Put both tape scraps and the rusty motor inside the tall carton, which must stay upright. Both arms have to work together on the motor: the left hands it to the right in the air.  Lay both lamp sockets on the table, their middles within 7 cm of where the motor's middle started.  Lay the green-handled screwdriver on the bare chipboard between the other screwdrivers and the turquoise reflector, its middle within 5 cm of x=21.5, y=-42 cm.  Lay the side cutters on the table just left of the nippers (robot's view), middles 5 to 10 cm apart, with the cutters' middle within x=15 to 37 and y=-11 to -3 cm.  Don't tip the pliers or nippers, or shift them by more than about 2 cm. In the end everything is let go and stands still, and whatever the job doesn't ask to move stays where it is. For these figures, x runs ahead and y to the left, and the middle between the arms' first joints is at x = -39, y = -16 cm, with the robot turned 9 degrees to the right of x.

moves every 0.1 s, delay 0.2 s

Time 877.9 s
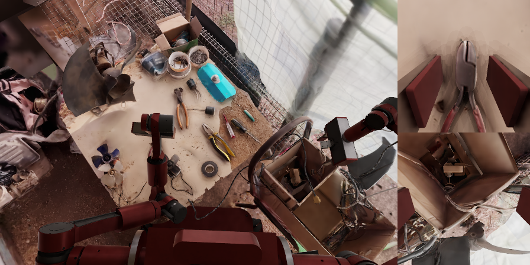C566 R627755340489599501498499600092e689672284 L461776367502596527599501490039e470759293

L500500500500500500480
L500500500500500500480
L499500500500500499480
hold
hold
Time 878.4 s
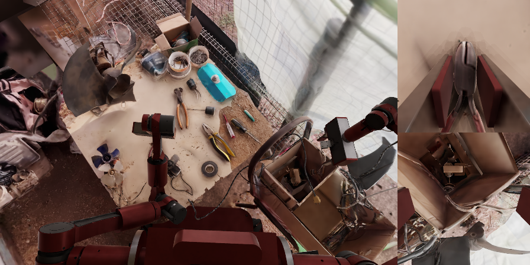C566 R627755340489599501498499600092e689672284 L462776367502596526599501490020e470759293

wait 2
L506488500501500500490
L512477500502499500490
L515475512507494498490
L517473527513490497490
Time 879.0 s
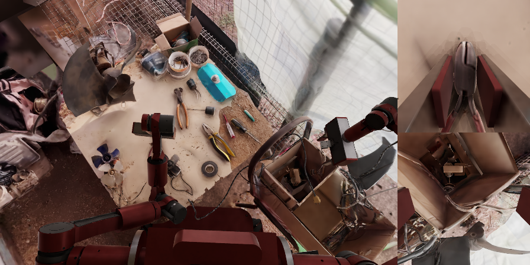C566 R627755340489599501498499600092e689672284 L463773366502596526600501490020e471758293

L518475539518487495490
L518478546521485493490e501504495
L518479551520483490490e497502502
L517480554517483489490
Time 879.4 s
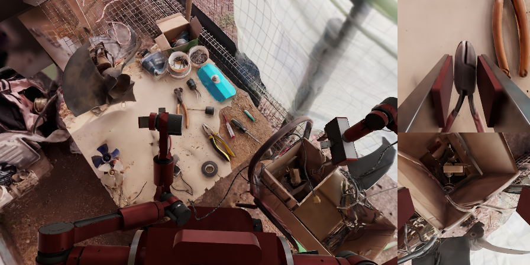C566 R627755340489599501498499600092e689672284 L472761382502586551599491510020e475753294

L513486543500487491490
L508491531485490491490
L495500519475498497490
L483508510468507503490e463443562
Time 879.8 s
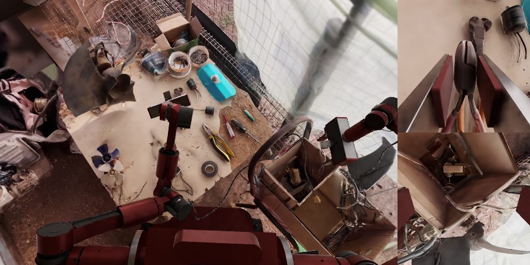C566 R627755340489599501498499600092e689672284 L478757400502585552592478532020e472745302

L474519514480514509490e460471543
L466528521494520512490
L476534515499513507490
L487535508500504502490
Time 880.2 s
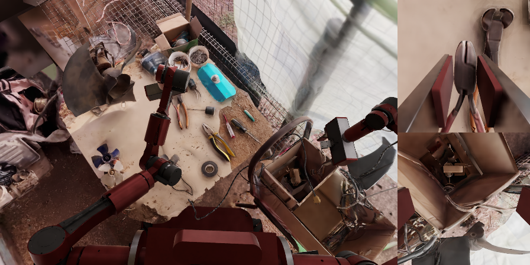C566 R627755340489599501498499600092e689672284 L468766408497597526599500514020e462732320

L495526503
L497517502
L499509501500500500515
L500501500500500500515
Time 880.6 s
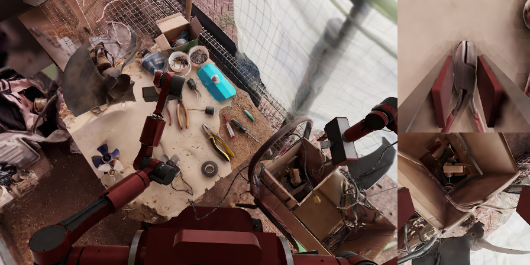C566 R627755340489599501498499600092e689672284 L466775410497597526599500512024e458737320

L500500500500500500506
hold
hold
hold
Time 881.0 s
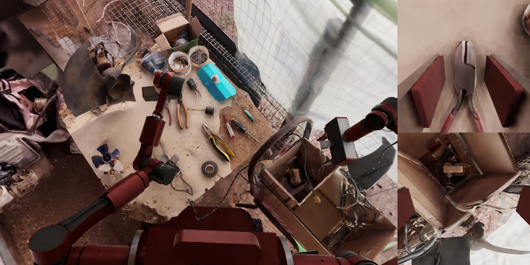C566 R627755340489599501498499600092e689672284 L466775410497596526599500511034e458736321

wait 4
L502487497500503501500
L504474494499505501500
L517469492499519505500
L528467492499533508500
L534471491499538508505
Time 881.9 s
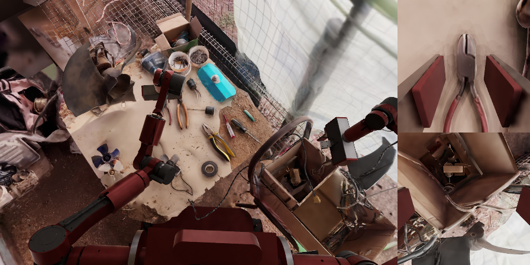C566 R627755340489599501498499600092e689672284 L468769407496597525600505497034e459734321

L537475490500540509505
L539480489501541509507
L540484489501540508506
L542487487501541508507
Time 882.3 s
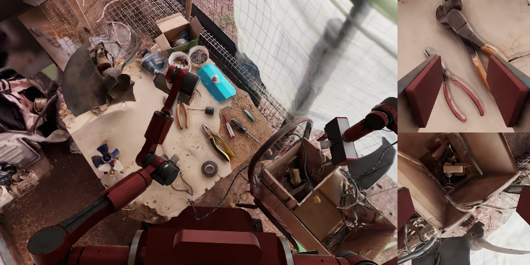C566 R627755340489599501498499600092e689672284 L484758403499596527578518440043e462729322

L541490487502541509506
L541494486502540509500
L541497485501540508500
L536506489500533507500
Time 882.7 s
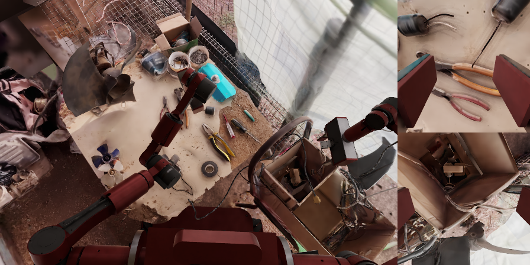C566 R627755340489599501498499600092e689672284 L502752397504596529524527407050e465726321

L532514492500525505500
L522516496501513502500
L513517499501504501500
L506511500
